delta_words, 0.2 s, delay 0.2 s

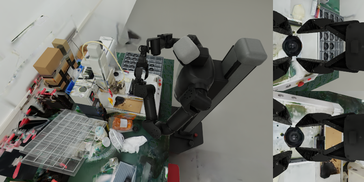R 35 933 758, -10 88 -46, -98 -1 19, 63. L 32 939 735, 14 67 73, 98 0 -19, 52. Camera 1201, 0 83 56, 100 0 0

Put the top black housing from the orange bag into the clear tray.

R down 6 near 5 close 23 L right 0 close 11
